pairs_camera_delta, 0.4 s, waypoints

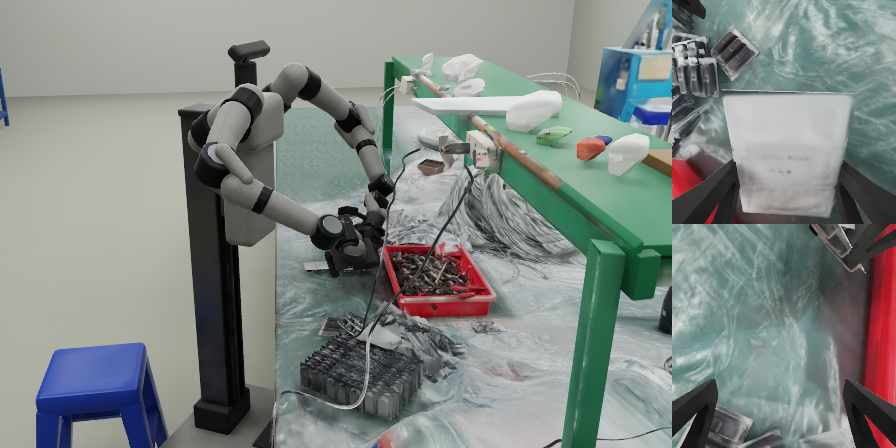R 39 115 1772, -4 49 87, 96 -23 18, 80. L 59 89 1925, -39 82 -42, -59 12 80, 57. Camera 840, 0 -94 -34

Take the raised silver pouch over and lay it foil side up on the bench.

R: position x=+11 y=+23 z=-15 rotation rx=-24.9 ry=-9.6 rz=+1.7 grip=+1 | L: position x=+7 y=+7 z=+31 rotation rx=+14.2 ry=+10.8 rz=-8.9 grip=-4
